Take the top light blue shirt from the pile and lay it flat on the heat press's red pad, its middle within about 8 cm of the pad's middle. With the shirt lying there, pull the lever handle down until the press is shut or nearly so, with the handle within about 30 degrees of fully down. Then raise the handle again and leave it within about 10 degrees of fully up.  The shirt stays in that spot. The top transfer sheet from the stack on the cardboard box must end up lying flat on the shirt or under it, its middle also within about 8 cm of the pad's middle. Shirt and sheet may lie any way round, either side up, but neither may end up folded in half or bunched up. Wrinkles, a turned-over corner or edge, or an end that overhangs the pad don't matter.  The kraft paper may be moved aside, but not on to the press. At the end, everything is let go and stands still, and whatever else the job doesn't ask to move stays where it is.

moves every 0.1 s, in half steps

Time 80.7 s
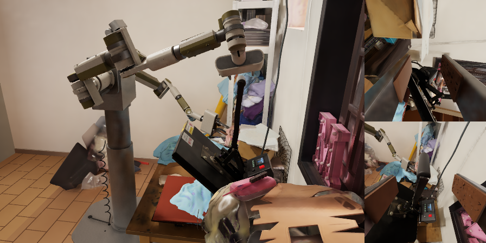C519 R557544518522543588597478486075 L568655650576519437518402492040

L500500498506502496500
hold
hold
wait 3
L507502491500500498494
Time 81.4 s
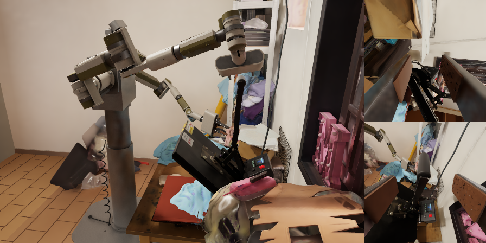C519 R557544518522543588597478486075 L568656650576519437516402490038

L517506485502500498494
L518506480
L513504485
L511504487
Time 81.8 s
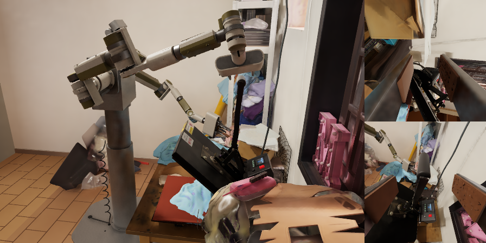C519 R557544518522543588597478486075 L571658647576519438516402489035

L517504485
L518504480
L517504483502500498500
L513504485
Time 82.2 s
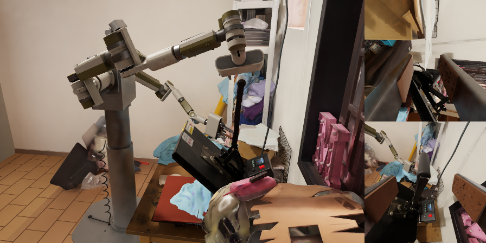C519 R557544518522543588597478486075 L575659644576519438516402489035

L513504487
L511502489
L509502489
L509502489
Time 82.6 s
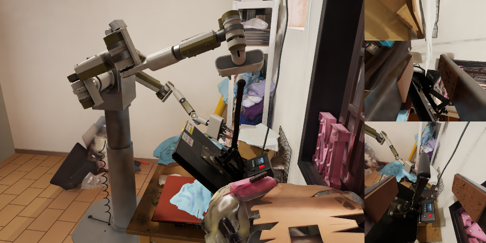C519 R557544518522543588597478486075 L577660641576519438515402489035

L509502491
L507502491502502498500
L507504491
L507502493
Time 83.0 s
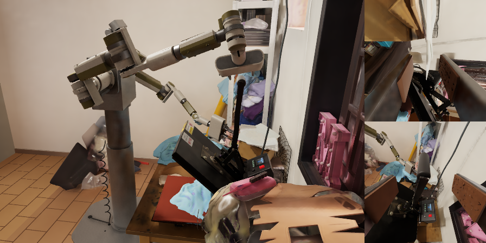C519 R557544518522543588597478486075 L579660640576519437514402488035

L505502494
L503502494
L504500496
L504500496
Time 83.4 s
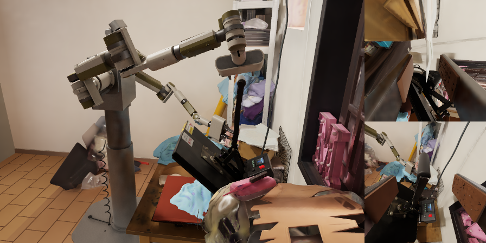C519 R557544518522543588597478486075 L580661639576519437514402488035

L504502496
L504502496
L504500496
L504500496
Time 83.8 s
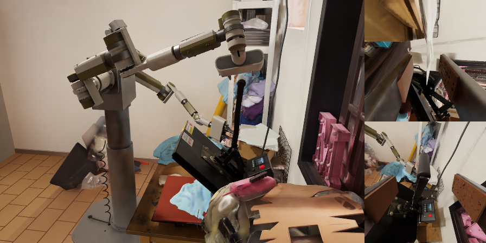C519 R557544518522543588597478486075 L580661638576519437514402488035

L504500496
L504500496
L502502496
L502502498
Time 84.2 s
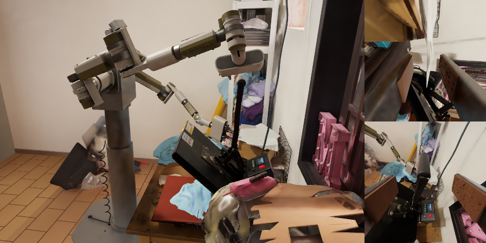C519 R557544518522543588597478486075 L581661637576519437514402488035

L504500498
L504502496
L504500496
hold
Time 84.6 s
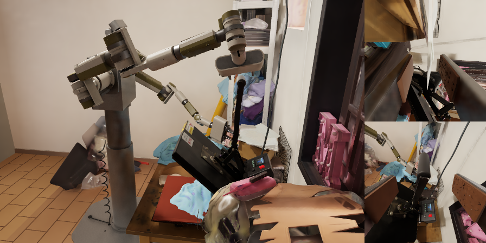C519 R557544518522543588597478486075 L582661637576519437514402488035

hold
hold
hold
L500500500502500500465
L500500500502500500465
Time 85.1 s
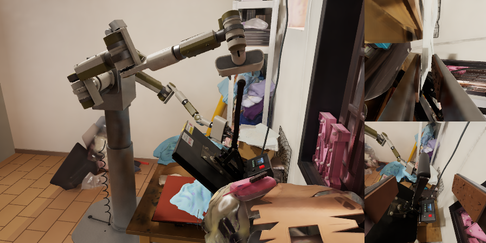C519 R557544518522543588597478486075 L582661637576519437514402487011

L500500500500500500486
L500500500500500500492
L500500500500500500492
L500500500500500500492
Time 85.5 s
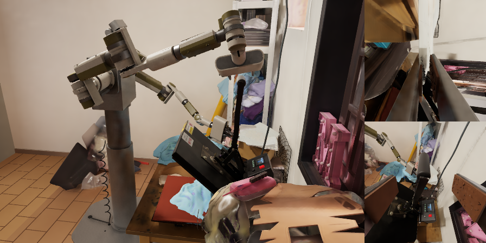C519 R557544518522543588597478486075 L582661637576519437514402487008

hold
hold
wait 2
L498488500494498502492
L496478502489496507492
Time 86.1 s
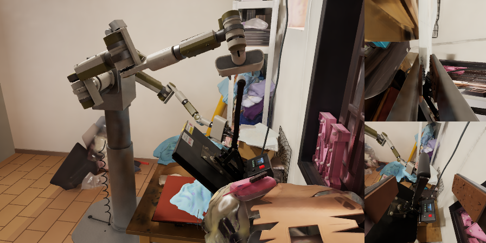C519 R557544518522543588597478486075 L582660637576519438516402490008

L496476502489498507492
L496474502489498507492
L498472502489496507492
L498472502489496507492
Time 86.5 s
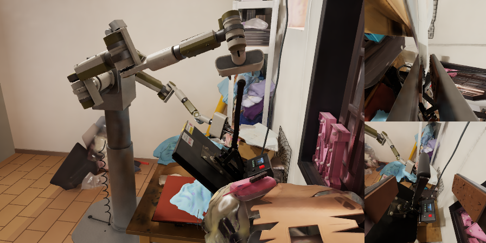C519 R557544518522543588597478486075 L581654637576517438522402499008

L496472502487496509492
L496478504489496507492
L496476502489496507492
L496474502489498507492
